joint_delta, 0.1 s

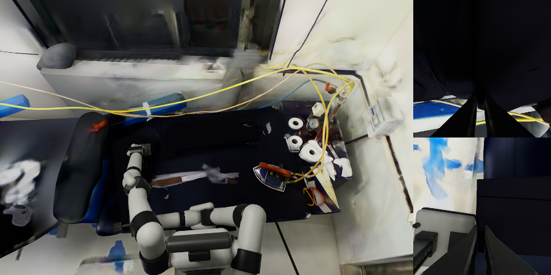R joints -8 -30 -92 -75 -10 77 -24, 167 346 88, 1 39 -92, 98 16 8, 9. L joints -55 17 -52 -25 -114 -30 -4, 613 336 96, 53 17 -83, -11 99 13, 9. Camera -97 -33 1386, 51 -1 -86, -7 -100 -2

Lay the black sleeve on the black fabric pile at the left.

R509499492502496495504526 L531510592462409468491527
